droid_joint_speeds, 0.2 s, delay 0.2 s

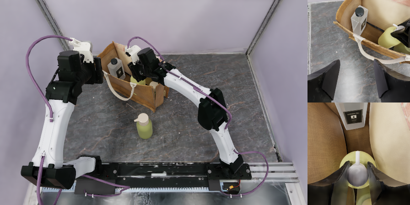R joints 43 129 120 -25 -2 -2, 449 124 196, 57 60 -56, 72 -69 -1, 29. L joints -5 69 83 -44 -1 1, 338 277 346, 86 -8 -51, -10 -100 0, 61. Camera -171 18 979, 50 2 -87, 0 -100 -2

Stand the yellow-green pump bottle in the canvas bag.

[0.00, 0.01, -0.10, 0.09, 0.00, -0.01, 1.00, 0.00, 0.00, 0.00, 0.00, 0.00, 0.00, 0.29]
